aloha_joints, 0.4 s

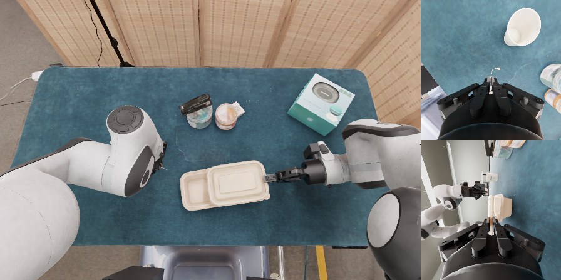R joints -7 32 -14 -126 61 82 -119, 405 -172 120, -20 97 -16, 4 -16 -99, 7. L joints 6 -2 -15 -152 -1 150 -124, 419 183 110, 0 0 -100, 94 -34 0, 3. Camera 228 7 853, 37 2 -93, 9 -100 1
[0.104, -0.028, -0.270, -2.645, -0.018, 2.614, -2.157, 0.03, -0.122, 0.555, -0.242, -2.205, 1.061, 1.424, -2.081, 0.08]

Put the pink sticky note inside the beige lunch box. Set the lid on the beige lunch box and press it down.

[-0.019, -0.053, -0.387, -2.668, -0.034, 2.616, -2.146, 0.00, -0.223, 0.641, -0.273, -2.039, 0.971, 1.315, -2.064, 0.00]
